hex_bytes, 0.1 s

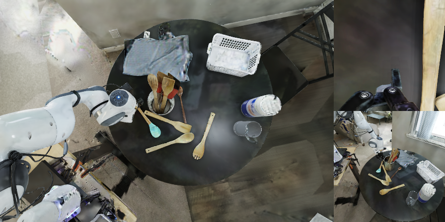R -189 954 88, -1 100 -2, 80 2 60, 45. Camera 1005, 0 100 8, 100 0 0

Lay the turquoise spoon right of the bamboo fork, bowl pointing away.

7FF80481C8008008007B0
